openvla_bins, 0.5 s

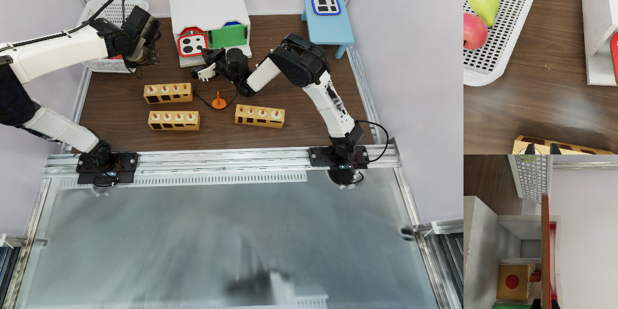R -106 -396 877, -70 -64 31, -2 -41 -91, 5. L -292 -329 763, -18 -30 94, 97 -23 11, 9. Camera 746, 0 -39 -92

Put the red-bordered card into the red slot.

128 128 128 128 128 128 0 128 128 128 128 128 128 25
